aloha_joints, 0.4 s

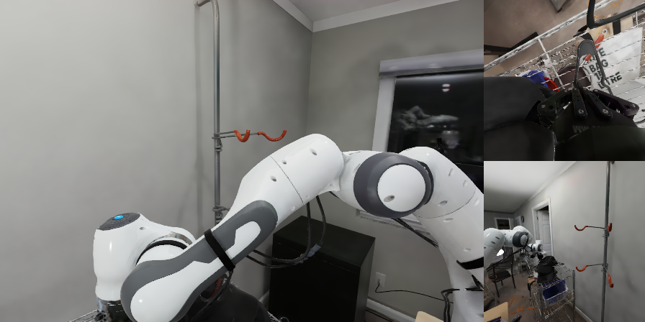R joints 39 45 10 -81 -8 125 79, 506 529 17, 1 1 -100, 46 89 1, 6. Camera 69 654 537, 70 -70 -16, -71 -71 2
[0.677, 0.785, 0.172, -1.414, -0.148, 2.187, 1.382, 0.07]

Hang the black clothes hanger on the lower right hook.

[0.675, 0.757, 0.175, -1.415, -0.144, 2.152, 1.376, 0.00]
